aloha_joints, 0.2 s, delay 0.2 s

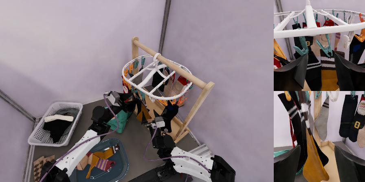R joints 35 44 13 62 40 -21, 282 -261 293, 91 -16 37, -18 -98 0, 64. L joints -48 112 96 39 26 -10, 342 -187 405, 24 -90 35, -97 -25 1, 52. Camera -59 -41 916, 63 -26 -73, -38 -92 0
[-0.844, 1.957, 1.684, 0.685, 0.445, -0.183, 0.60, 0.603, 0.762, 0.224, 1.075, 0.699, -0.374, 0.74]

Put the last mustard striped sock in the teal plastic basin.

[-0.881, 2.064, 1.884, 0.586, 0.402, -0.164, 0.61, 0.692, 1.061, 0.310, 1.364, 0.818, -0.487, 0.75]
